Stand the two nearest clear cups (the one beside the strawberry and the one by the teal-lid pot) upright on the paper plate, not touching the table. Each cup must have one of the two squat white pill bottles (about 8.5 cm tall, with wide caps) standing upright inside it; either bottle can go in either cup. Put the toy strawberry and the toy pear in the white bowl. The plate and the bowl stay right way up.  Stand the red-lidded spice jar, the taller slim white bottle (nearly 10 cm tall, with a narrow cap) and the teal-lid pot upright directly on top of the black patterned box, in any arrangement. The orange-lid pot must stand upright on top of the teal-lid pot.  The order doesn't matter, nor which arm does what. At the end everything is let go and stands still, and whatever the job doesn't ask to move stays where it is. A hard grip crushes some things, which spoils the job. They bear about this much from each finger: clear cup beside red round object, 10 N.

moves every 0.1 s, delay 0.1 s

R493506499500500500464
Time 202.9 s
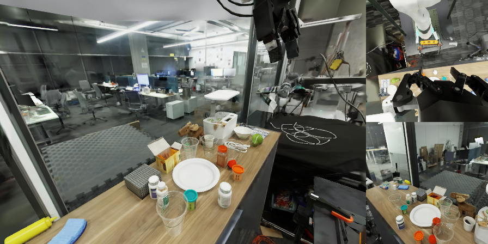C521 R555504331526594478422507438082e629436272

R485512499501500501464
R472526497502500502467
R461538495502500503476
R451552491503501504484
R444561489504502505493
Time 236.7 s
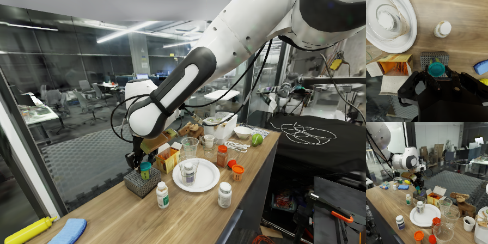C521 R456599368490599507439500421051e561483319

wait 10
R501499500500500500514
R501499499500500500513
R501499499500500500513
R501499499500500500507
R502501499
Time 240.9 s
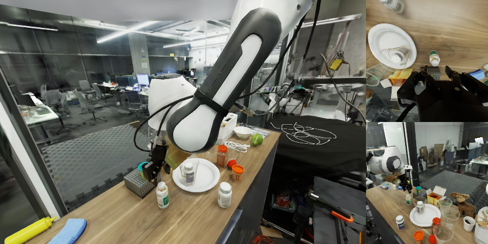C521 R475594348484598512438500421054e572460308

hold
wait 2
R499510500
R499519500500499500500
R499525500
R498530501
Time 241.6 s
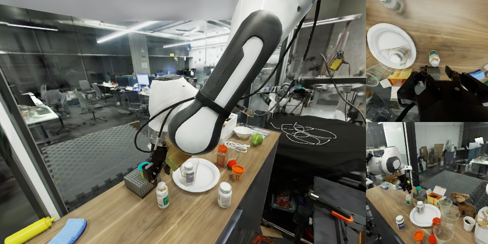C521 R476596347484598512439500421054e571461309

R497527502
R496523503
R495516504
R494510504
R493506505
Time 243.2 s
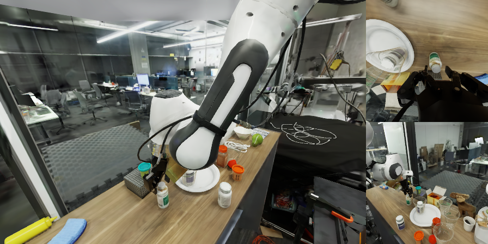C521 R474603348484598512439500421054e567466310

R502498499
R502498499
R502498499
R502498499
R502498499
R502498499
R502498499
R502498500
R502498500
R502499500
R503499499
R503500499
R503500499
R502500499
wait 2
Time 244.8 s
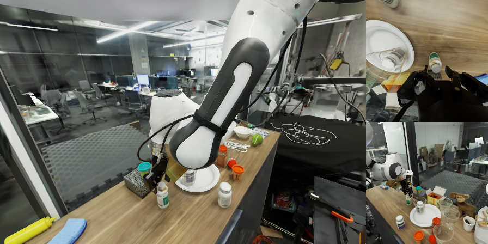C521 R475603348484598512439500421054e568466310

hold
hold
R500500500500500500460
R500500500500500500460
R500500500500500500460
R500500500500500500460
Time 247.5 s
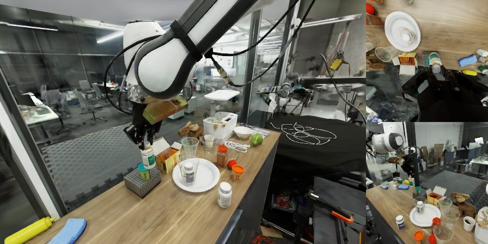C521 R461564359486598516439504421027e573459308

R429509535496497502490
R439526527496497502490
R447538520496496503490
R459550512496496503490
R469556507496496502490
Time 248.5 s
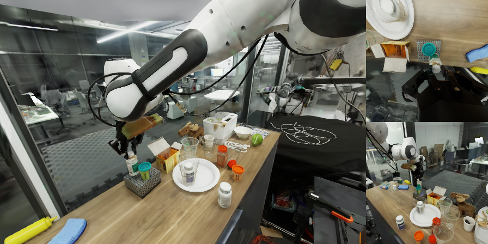C521 R443584369487598513440503420027e558485316

R486514503499497504490
R487511503499497504490
R487509503499497504490
R487508503499497504490
R487507503499497504490
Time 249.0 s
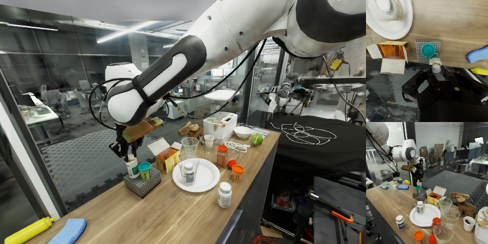C521 R443586369487598513441502420027e557487317

R487507503499497504490
R489507503499498503490
R492506502
R495503502
R497500501
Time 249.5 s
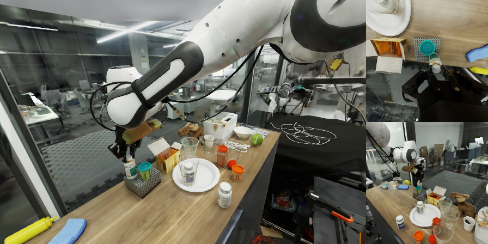C521 R440588370484598512442500418027e556489317

R500499499
hold
R502499499
R502499499
R502499500
R502499500
R502499500
R502499500
R502499500
R502499500
R502499499
R502499499
R502499499
R502499499
R502499499
R502499499
R502499499500500500518
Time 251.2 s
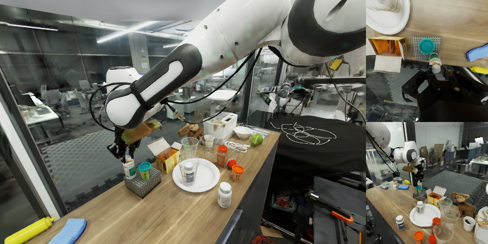C521 R439588370483598512443500418027e556490317

R502499499500500500518
R502499499500500500518
R502500499500500500511
R503502499
R502502499
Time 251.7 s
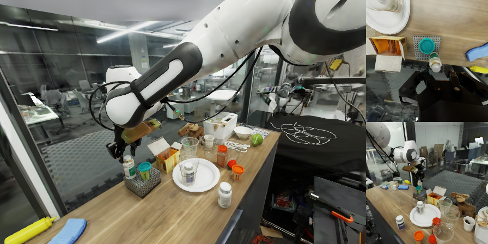C521 R440587370483598512443500418045e556490317

R502502500
hold
hold
hold
R498500501
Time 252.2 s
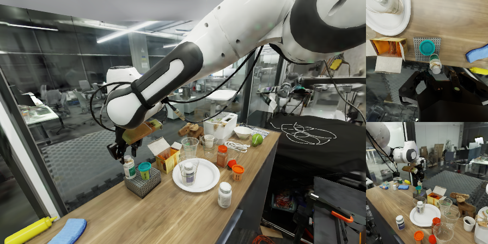C521 R440588370484598512443500418045e556489317

R498500501
R501489498
R505478496
R512469496
R519464497
R537469504498499498500
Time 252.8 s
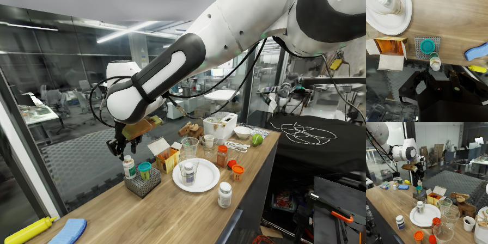C521 R442581370483598513443501418045e559483317

R552476509498497498500
R571486516497495497500
R584493520496493497500
R593498521496491496500
R596500520496490496500
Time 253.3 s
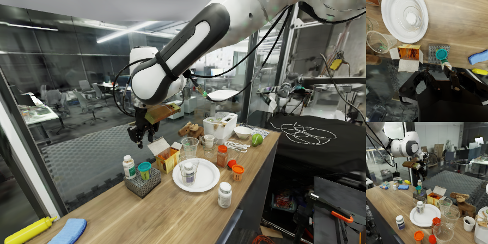C521 R469576380487599510445501417045e573467319

R595502518496489496500
R592503517496488496500
R590504517496488496500
R587504518497488497500
R585505520497488497500
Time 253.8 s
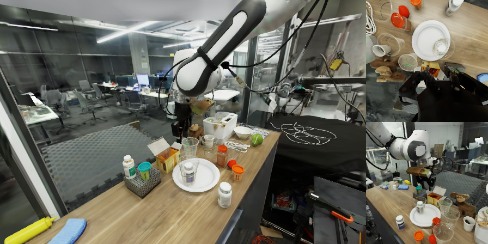C521 R503579390493600505452501412045e587457321

R583506521498488497500
R581508522498488498500
R580509524498488498500
R576510525498489498500
R572511526499490499500
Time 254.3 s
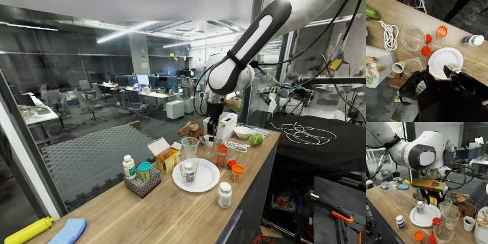C521 R538584399499600500462500407045e599452323

R559511523500492500500
R549511520500493500500
R532511515500494500500
R520511513500494501500
R505507510501495501500
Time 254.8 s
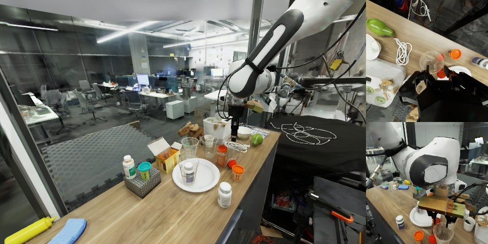C521 R560589404502600499466499406045e606451325

R497504509501496502500
R492502508501496502500
R491501509501496502500
R491501509501496501500
R491501509501496501500
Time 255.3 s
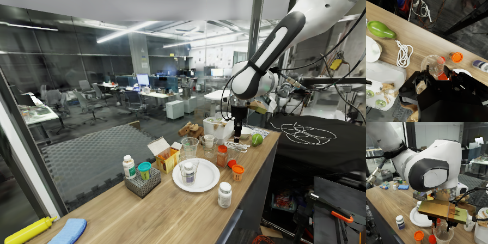C521 R561590405501600499468500405045e606451325

R491501508501497501500
R492502507
R493502506
R495502504
R497501502
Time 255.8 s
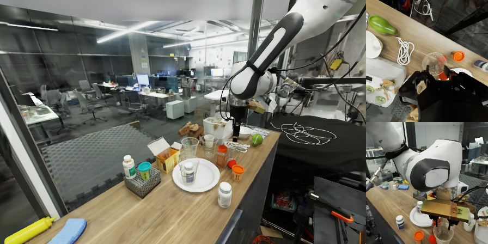C521 R559590407500600500470500405045e606452326

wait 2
R501499499
R502499498
R502499498
R502499498
R502499498
R502499498
R502499498
R502499498
R502499498
R502499498
R502499498
R502499498
R502509498
R503519498
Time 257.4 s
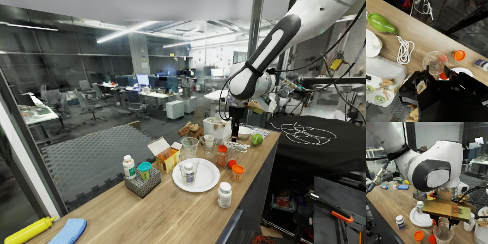C521 R559591407500600500470500405045e605453327

R503529499
R501536502
R499534505501500501513
R497528506501500501513
R496522508502500501510
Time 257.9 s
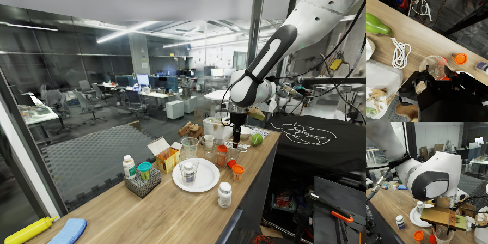C521 R561599404501600497469498405055e604455330

R496517509
R496515510
R496516510
R496513510
R496511510
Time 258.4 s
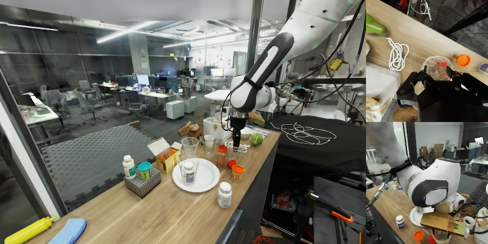C521 R561603404500600497469498405058e604458332

R496508511
R496507511
R496507511
R496507509
R497506506
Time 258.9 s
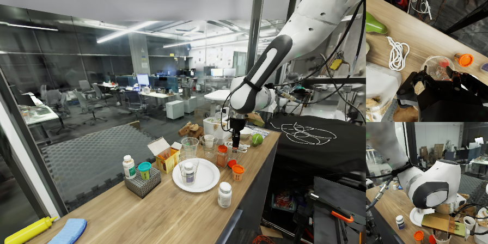C521 R560604406499600499469499405057e603459333

R499505504
R500504502
R501504501
R501504500
R501504500
R504493502
R508483503
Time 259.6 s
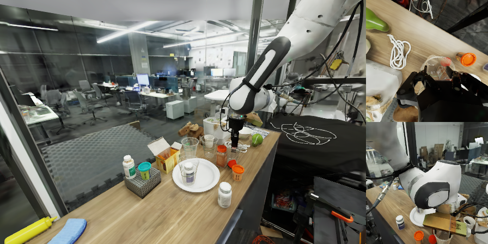C521 R560604407499600500470499405057e603459333

R510464505
R510445505500501499500
R509427503499502499500
R507415499498503499500
R496421491498503500500
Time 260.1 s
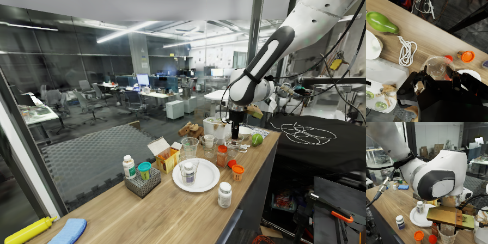C521 R561587413501600503468503405057e605454328

R486432484497504500500
R468453474496505501500
R455470468496506501500
R440484464496506501500
R431491463496507500500
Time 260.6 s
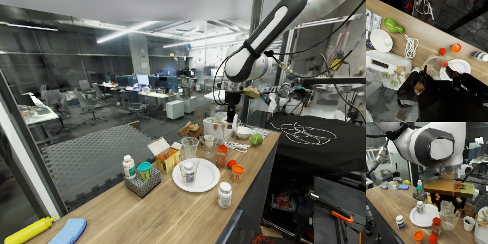C521 R550573409500600503464503407057e605449321

R435496467496507500500
R441500473496506500500
R454512479497506499500
R463522483497505499500
R471538485497505499500
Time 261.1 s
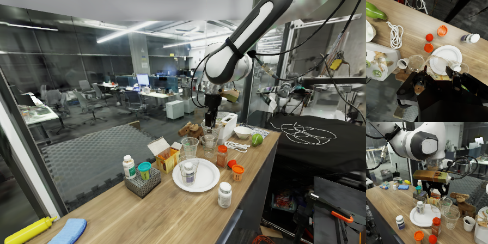C521 R527576398499600501459501409057e597452321

R474550487498505499500
R480554490499505499500
R484553491500504499500
R490542495500503499500
R493532497
